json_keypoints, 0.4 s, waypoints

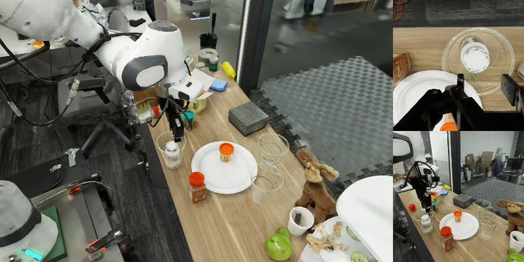R 479 54 136, 1 -2 -100, 16 99 -2, 46. Camera 251 -506 742, 34 62 -70, 88 -48 0
{"arm": {"points": [477.0, 55.8, 255.8, 473.2, 21.0, 136.3, 484.0, 86.2, 135.3]}}

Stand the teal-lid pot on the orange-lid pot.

{"arm": {"points": [550.2, 147.7, 267.3, 545.5, 114.7, 147.3, 554.8, 180.4, 147.2]}}
